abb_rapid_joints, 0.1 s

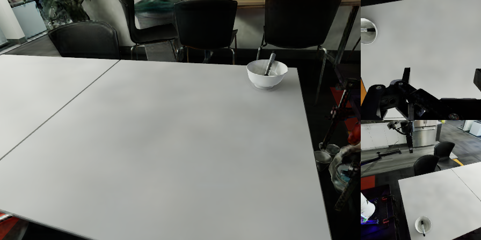R joints 1 -22 14 -123 -2 103 25, 432 105 498, 3 -13 -99, 19 97 -12, 88. Camera 462 493 405, 26 -75 -61, -96 -27 -8
MoveAbsJ [1.3,-21.5,13.9,-123.1,-2.1,102.7,24.5], vmax, fine, tool0;
g_MoveTo 87.9;

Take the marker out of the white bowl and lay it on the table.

MoveAbsJ [1.1,-21.8,12.5,-126.0,-2.8,104.5,20.6], vmax, fine, tool0;
